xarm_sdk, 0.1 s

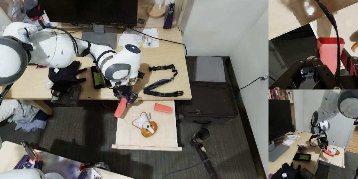R 472 -179 49, -34 7 -94, -17 -98 -1, 41. Camera 136 -326 928, 43 11 -89, 25 -97 0
arm.set_servo_cartesian([471.5, -178.8, 49.1, -179.5, 20.2, -9.8])
arm.set_gripper_position(400)

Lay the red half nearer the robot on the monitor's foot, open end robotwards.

arm.set_servo_cartesian([476.1, -177.2, 53.6, -178.4, 19.3, -5.9])
arm.set_gripper_position(20)
